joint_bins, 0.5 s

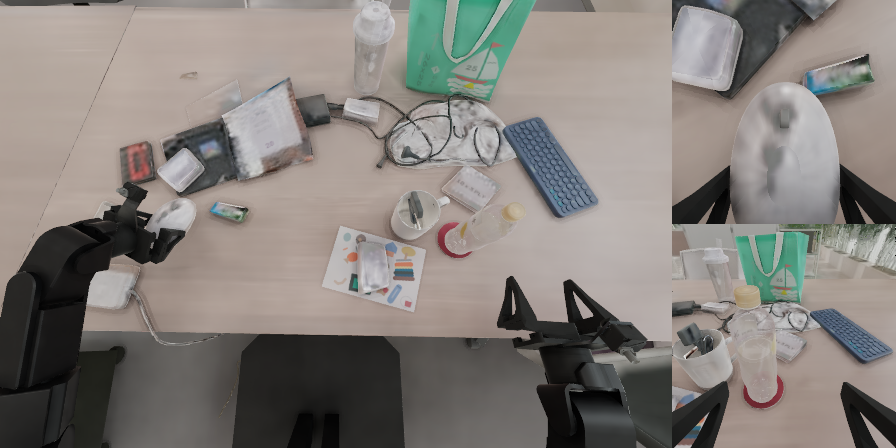R joints 23 19 -26 -118 -29 10 28, 336 -383 191, 97 -4 -26, -5 -100 0, 88. L joints 13 -29 -4 89 32 -24 -69, 456 306 83, 47 -20 -86, -44 -90 -3, 75. Camera 304 -64 625, 29 1 -96, 1 -100 -1

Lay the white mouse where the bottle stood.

128 128 128 128 128 128 128 225 128 151 105 145 108 157 119 173
